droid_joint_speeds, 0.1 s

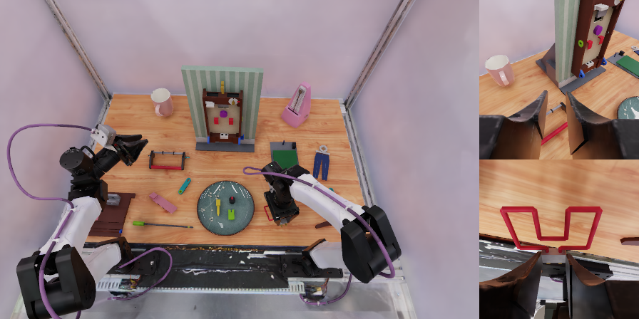R joints 33 78 47 -59 0 15, 140 -210 69, -1 -1 -100, 30 -95 1, 29. L joints 15 59 28 36 51 -3, 331 252 256, 80 -60 4, -60 -80 0, 24. Camera -120 -49 917, 50 -1 -86, 1 -100 2

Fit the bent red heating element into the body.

[0.12, 0.13, 0.41, 0.06, 0.24, 0.10, 1.00, 0.00, 0.00, 0.00, 0.00, 0.00, 0.00, 0.72]
